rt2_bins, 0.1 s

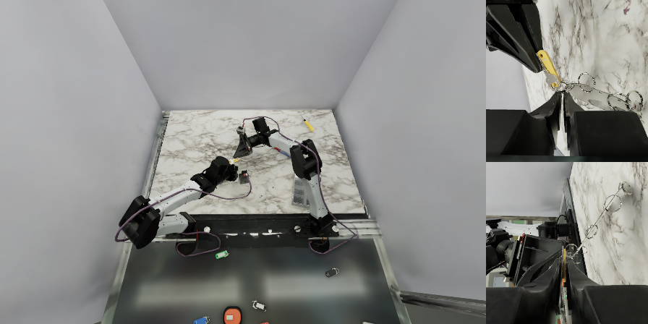R 342 80 128, -32 93 -19, 20 -13 -97, 3. L 290 115 122, 67 -46 -59, -65 1 -76, 2. Camera -169 50 952, 50 -1 -87, -1 -100 0

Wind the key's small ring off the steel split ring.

0 127 127 127 128 129 125 255 127 128 127 129 130 131 255
